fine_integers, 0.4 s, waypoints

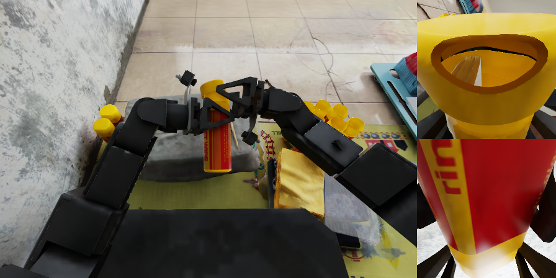R 526 -2 445, 8 98 19, -39 -14 91, 64. L 474 -15 416, 10 -96 -27, -39 -28 88, 64. Base. Camera 219 23 775, 49 0 -87, -1 -100 0
52613,-237,44549,-2750,17808,21222,6418,47354,-1495,41635,18326,-3002,3724,6355,0,0,0

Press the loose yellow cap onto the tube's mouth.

52987,-418,44609,-2870,17929,21273,5915,47651,-1257,41801,18352,-2942,3870,5761,2,13,-5
